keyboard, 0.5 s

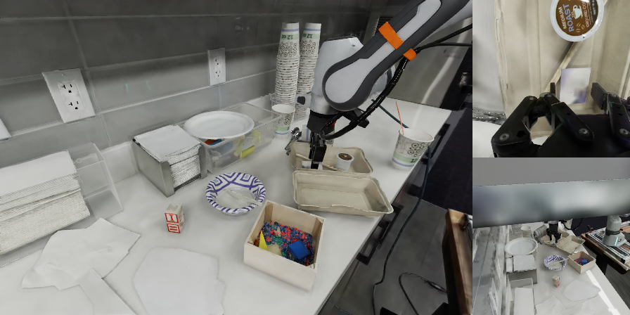R 245 406 603, 1 100 -1, -18 -1 -98, 57. Camera 432, 0 54 84, 100 0 0

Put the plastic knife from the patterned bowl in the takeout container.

-
